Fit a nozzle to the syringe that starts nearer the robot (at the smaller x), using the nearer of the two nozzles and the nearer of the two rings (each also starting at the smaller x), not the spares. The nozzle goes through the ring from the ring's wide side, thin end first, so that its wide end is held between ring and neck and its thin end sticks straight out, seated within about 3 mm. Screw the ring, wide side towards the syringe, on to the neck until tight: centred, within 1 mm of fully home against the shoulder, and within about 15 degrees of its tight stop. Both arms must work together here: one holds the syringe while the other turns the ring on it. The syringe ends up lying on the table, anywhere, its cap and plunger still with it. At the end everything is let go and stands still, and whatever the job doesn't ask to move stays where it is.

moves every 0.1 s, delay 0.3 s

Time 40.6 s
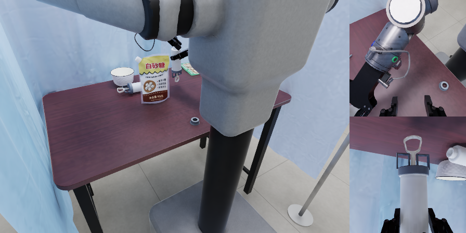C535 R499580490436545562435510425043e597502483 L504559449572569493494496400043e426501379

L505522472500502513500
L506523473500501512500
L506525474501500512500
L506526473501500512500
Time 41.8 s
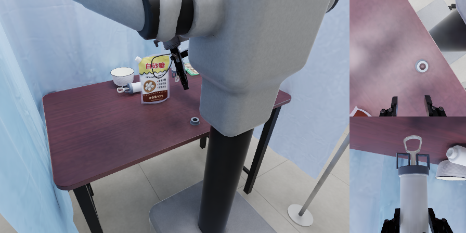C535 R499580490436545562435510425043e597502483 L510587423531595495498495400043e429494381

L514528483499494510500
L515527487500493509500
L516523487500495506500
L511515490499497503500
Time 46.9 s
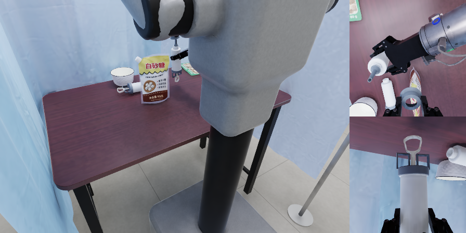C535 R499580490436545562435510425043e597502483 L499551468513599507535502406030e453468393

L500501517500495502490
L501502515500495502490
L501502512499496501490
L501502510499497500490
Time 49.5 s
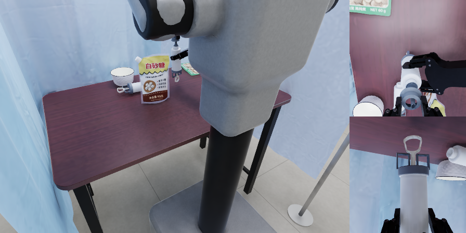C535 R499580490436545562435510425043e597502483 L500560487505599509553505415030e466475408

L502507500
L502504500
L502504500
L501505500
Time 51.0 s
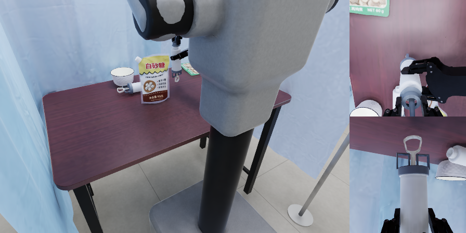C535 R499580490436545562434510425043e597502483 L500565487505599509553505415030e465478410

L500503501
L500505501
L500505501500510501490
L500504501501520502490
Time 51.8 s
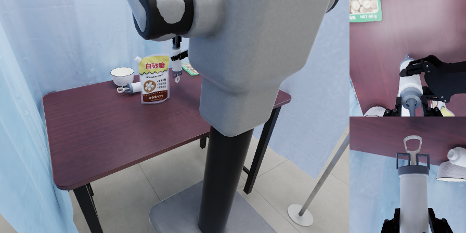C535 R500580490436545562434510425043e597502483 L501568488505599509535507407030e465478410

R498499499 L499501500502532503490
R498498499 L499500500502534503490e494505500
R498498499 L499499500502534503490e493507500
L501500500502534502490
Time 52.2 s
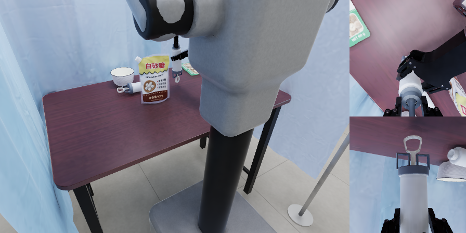C535 R500580490436546562434510425043e597502483 L500568487505599509492510401030e463479410

L501500501502534503490
L501500501502534503490
L501502501502533502490
L502503502502532502490
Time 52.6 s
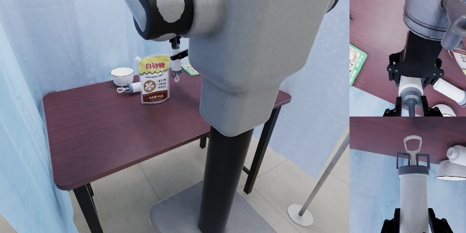C535 R499580490436545562434510425043e597502483 L499568487505599509443510418030e462481410

L502502502502530502490
L502501501502528502490
L501501501502527502490
L501500501502527502490e493517504
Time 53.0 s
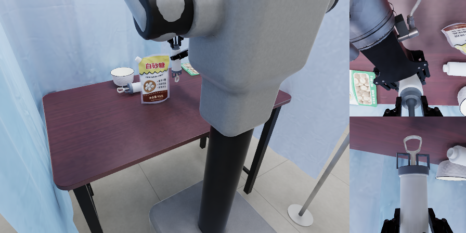C535 R499580490436545562434510425043e597502483 L499569488505599509411509456030e462483411

L501499501501521501490e492519504
L502500501501515500490
L502500502501510500490
L502500501500507500490
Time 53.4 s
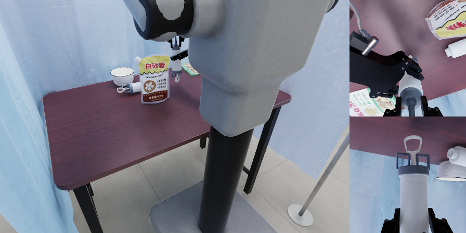C535 R499580490436545562434510425043e597502483 L499569488505599510400505495030e461487412

L501500501500507500490
L501500501501507500490
L502500501501506500490
L502500501501506500490
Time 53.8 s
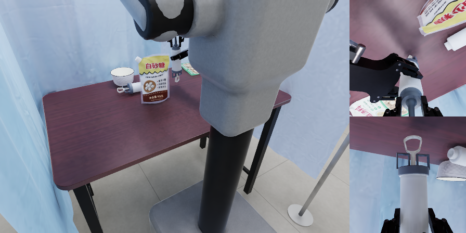C535 R499580490436545562434510425043e597502483 L499569488505599509401504510030e460490413

R499499499 L500498501500507501490
R498498498 L499497501500507502490
R498498499 L499497501501508502490e513486499
R498499499 L500498501502508501490e505494499
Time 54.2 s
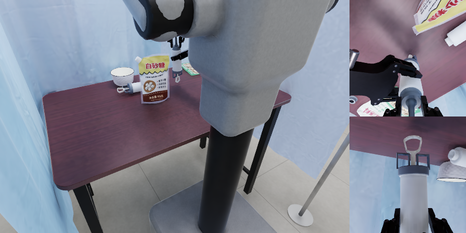C535 R500580490437546563434510426043e597502483 L500569488507599510402505519030e461488413

R499499499 L501499501501510501490
L501499502501512501490
L502500502501513501490
L500500500500500500490
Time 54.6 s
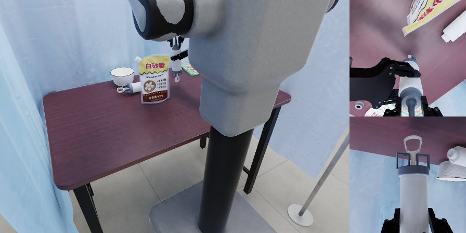C535 R499580490436545562434510425043e597502483 L499569488506599509405503532030e468480412

L500500500500500500490
L499500501501504501490
hold
hold
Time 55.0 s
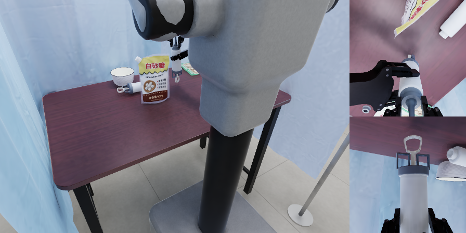C535 R499580490436545562435510425043e597502483 L499569488506599509409502541030e469480413

hold
hold
L500500501500500500514
L500500501500500500513
Re509513501 L500498501500500500517
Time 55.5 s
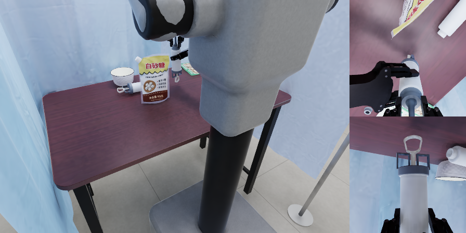C535 R499580490436545562435510425043e597502483 L499569488506599509410501543030e469480413

R501501502e511517501 L499496500500500501510
R503502503 L498484499500500501506
R502502502 L498472498
R502502502 L494464499
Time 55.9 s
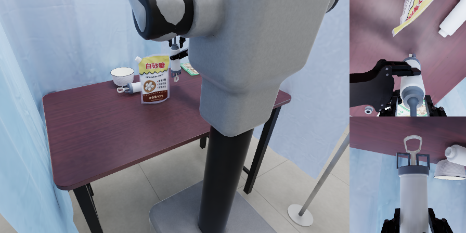C535 R499579489435545562435510424043e598503483 L500569488506599509410502543046e469479412

Re510516500 L493461499
Re511517500 L494473501
R503502500493505498490 L486482494
R503502499487507496490 L480484484
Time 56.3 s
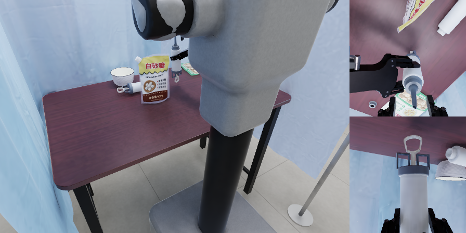C535 R499580489435545562435510425043e600505483 L500558486507599508410503544050e473473409

R501498498485507497490 L474485479
R503499499485508498490 L474490477
R505501500485509497490 L483496485e481494485
R506502500485508497490 L493498495e490500495
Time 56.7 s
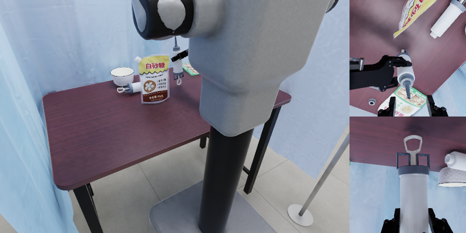C535 R501582489441554560430505428043e602507483 L495552484506599509410501543050e474467405

R506501500485508497490
R507502500485508497490
R506503500485508497490
R507504500485508497490
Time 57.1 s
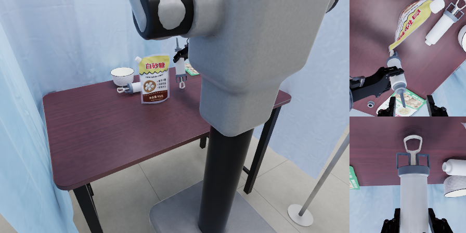C535 R504584488454572551420492440043e604506483 L489549478505599509410501543050e467464399

R508504500485508497490
R509505499485509497490e504498499
R509506500484509496490e503498499
R508505500485507496490
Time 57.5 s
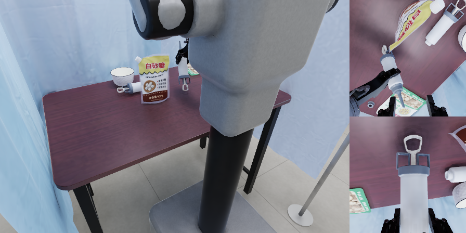C535 R507586487464585538413484454043e605506482 L489549478505599509410501543050e467464399

R507505500485507497490
R509507498484508497490
R510508499484509497490
R510508499484508497490
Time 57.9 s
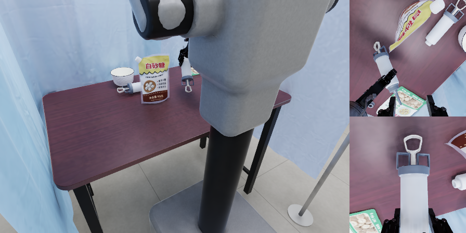C535 R511589485474594521407481470043e606505482 L489549478505599509410501543050e467464399

R510509499484508497490e500501500
R510509499484508497490e499500500
R509509499485508496490
R509510498484508496490
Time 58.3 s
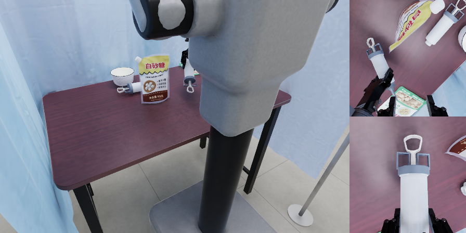C535 R516593484481598501403481487043e606507482 L489549478505599509410501543050e467464399

R509513497483507497490
R509513498484508497490
R509515497484508497490e493506501
R508517496484508497490e491506502
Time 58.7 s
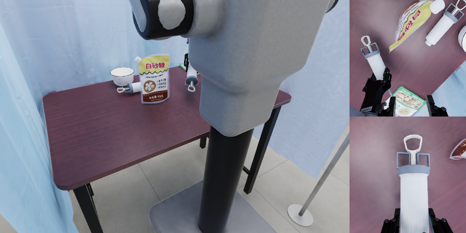C535 R520596483486597480401487504043e604508483 L489549478505599509410501543050e467464399

R508521500486507497490
R505522499488505498490
R505522497491503499490
R503516496493502500490e491506501
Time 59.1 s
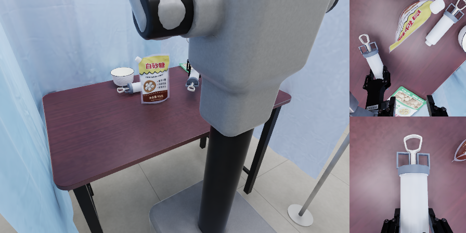C535 R523602482487591461402495520043e601511483 L489549478505599509410501543050e467464399

R502513497496500500490e491500501
R502511500
R500508499
R500508498
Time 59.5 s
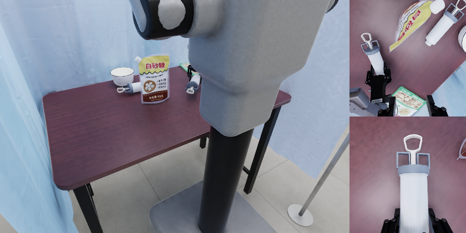C535 R524609481487586451403501526043e597515484 L489549478505599509410501543050e467464399

R500509497
R501509497e495498500
R501508497e495497500
R501505499
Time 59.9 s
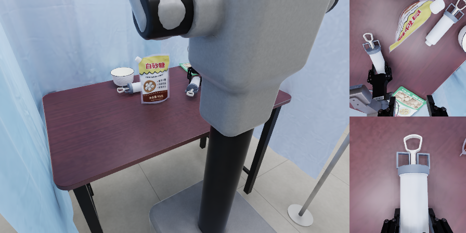C535 R524612482488587451403501526043e595515484 L489549478505599509410501543050e467464399

R500502498
R500501497
R500501496
R500501496
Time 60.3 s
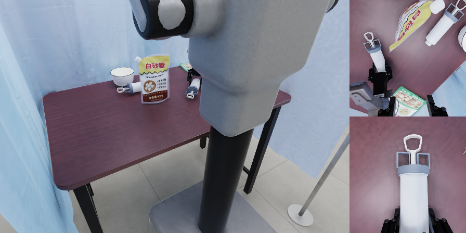C535 R524614482488587452403501526043e593514484 L489549478505599509410501543050e467464399

R500501496
R500501498
hold
hold
hold
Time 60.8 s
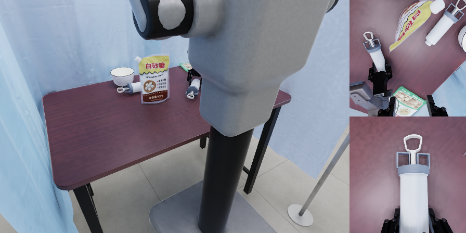C535 R524615481488586451403500525043e593514484 L489549478505599509410501543050e467464399

hold
R500500500500500500516
R501500500500501500516
R501499500500501500514
R500499500500500500505
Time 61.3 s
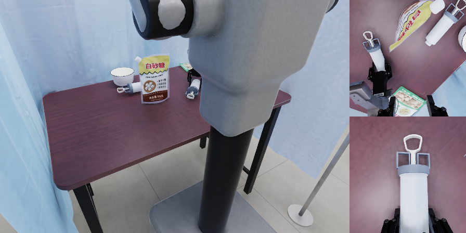C535 R524615481487586451403500525044e593515484 L489549478505599509410501543050e467464399

R500495503
R501490506
R502477513
R504468519
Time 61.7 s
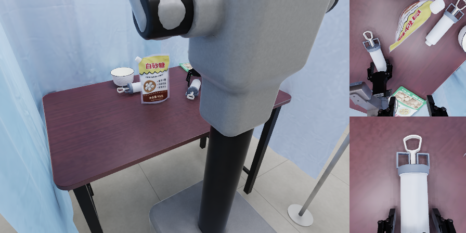C535 R524614481487586451403500525059e594514484 L489549478505599509410501543050e467464399

R504463524
R504462524e502478499
R502477515e500484499
R501493507
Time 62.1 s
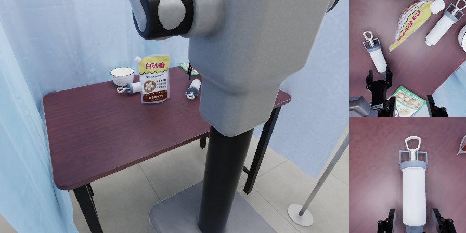C535 R526605486488586450403501524060e595511484 L489549478505599509410501543050e467464399

hold
hold
hold
hold
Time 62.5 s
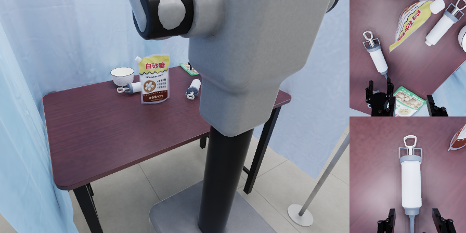C535 R527597491487586451403500525060e596506484 L489549478505599509410501543050e467464399

hold
hold
hold
hold
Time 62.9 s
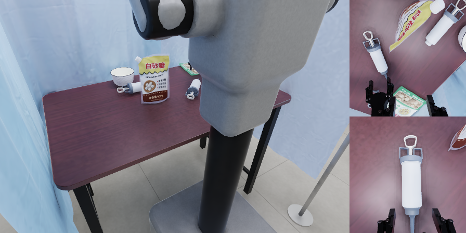C535 R527598491487586451403500525060e596506484 L489549478505599509410501543050e467464399

hold
hold
hold
hold
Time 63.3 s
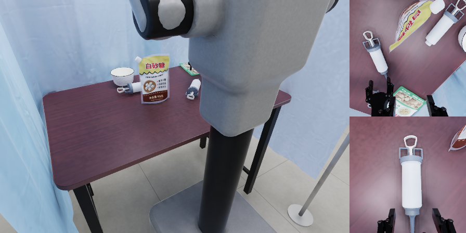C535 R527598491487586451403500525060e596506484 L489549478505599509410501543050e467464399

hold
hold
hold
hold
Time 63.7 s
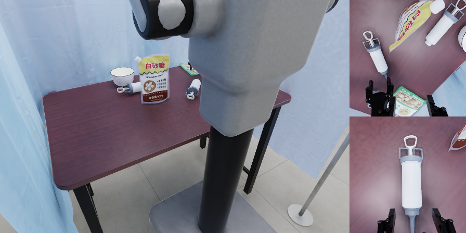C535 R527598491487586451403500525060e596506484 L489549478505599509410501543050e467464399

done
